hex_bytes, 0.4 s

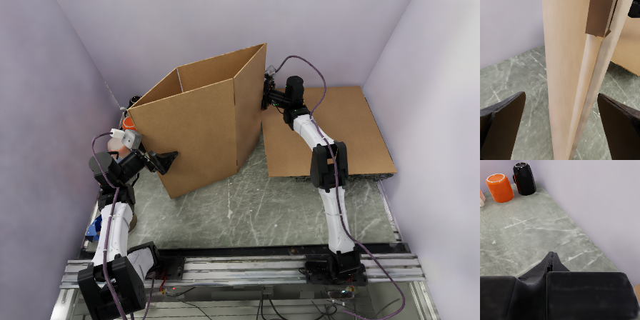R 37 742 790, -89 3 46, 46 4 89, 0. L -239 678 498, 64 -5 77, 77 -5 -64, 86. Camera 956, 0 83 55, 100 0 0

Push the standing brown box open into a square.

7EE8038037F6803802FFF8007FA8008008008000F5
